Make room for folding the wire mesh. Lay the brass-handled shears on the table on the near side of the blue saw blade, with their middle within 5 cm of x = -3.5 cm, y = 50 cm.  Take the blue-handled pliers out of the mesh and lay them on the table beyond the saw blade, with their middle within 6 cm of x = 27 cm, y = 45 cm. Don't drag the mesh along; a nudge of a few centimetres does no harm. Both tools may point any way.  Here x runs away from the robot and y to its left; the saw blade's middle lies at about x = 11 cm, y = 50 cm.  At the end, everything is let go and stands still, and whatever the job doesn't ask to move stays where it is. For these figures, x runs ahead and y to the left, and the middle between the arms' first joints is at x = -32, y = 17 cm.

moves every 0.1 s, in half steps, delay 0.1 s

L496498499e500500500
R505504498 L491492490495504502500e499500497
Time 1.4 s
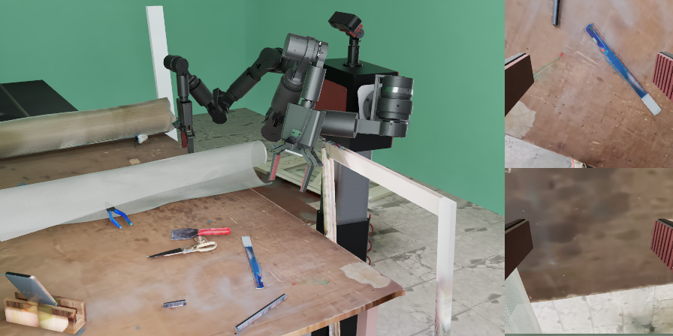C520 R433683808503600502463499593087e464650847 L523639602478597487415488552088e517610657

R505504498 L481482482490510505500e500498496
R503504499 L469470475485516507500e498496493
R503504499 L457460471480520508500e498496489
R503504499 L448450468477524511500e497494486
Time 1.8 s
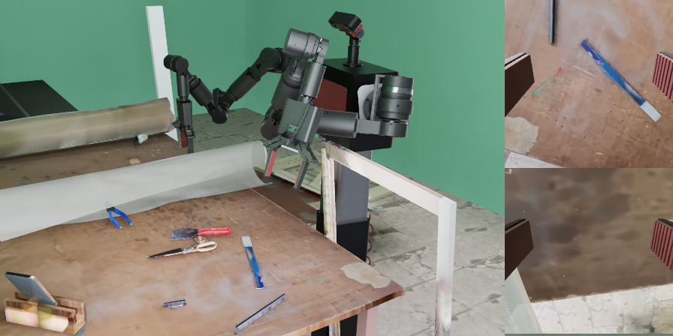C520 R433683808503600502463499593087e464650847 L518634598472594481421488560087e517609656

L442438466472528511500e497492484
L437426468468532511500e496490482
L433418473464534510500e496490482
L430410480462538509500e496488482
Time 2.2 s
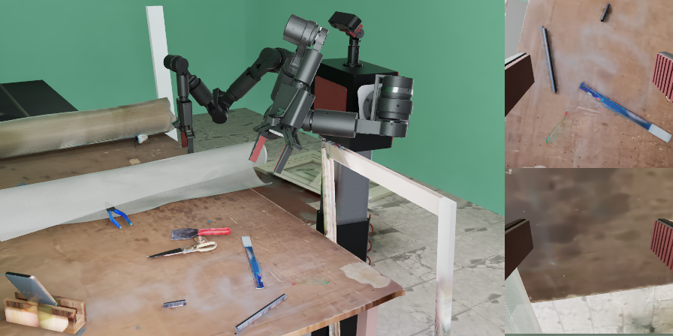C520 R433683808503600502463499593087e464650847 L506620592458586470437497578087e516607653

L427404490459542508500e497486480
L425398502456542505500e498486478
L429400514454544502500e498486478
L431402525451546499500e498486476
